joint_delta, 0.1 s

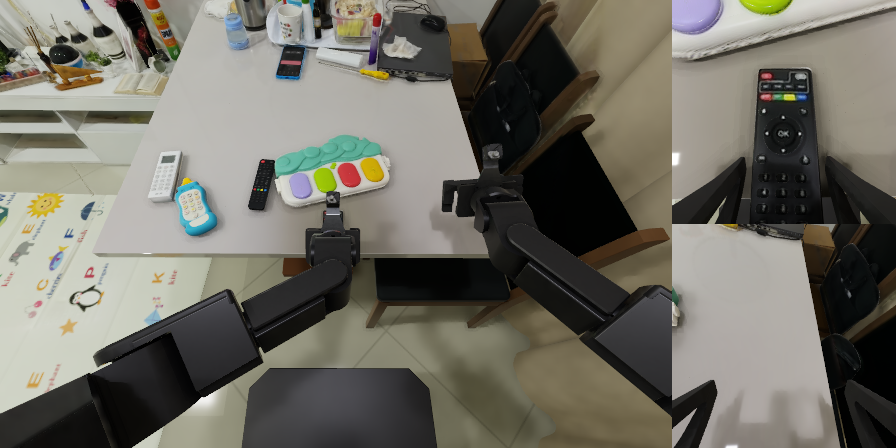R joints -17 33 44 -88 -32 -36 26, 613 -271 103, 84 -10 -53, -1 -99 16, 99. L joints 19 -7 -63 81 30 59 -44, 517 25 19, 57 0 -82, 0 -100 0, 62. Torso joints 14. Base. Camera 219 25 611, 50 -1 -87, 0 -100 1

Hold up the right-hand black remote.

L500500500502500510477501 B500500500
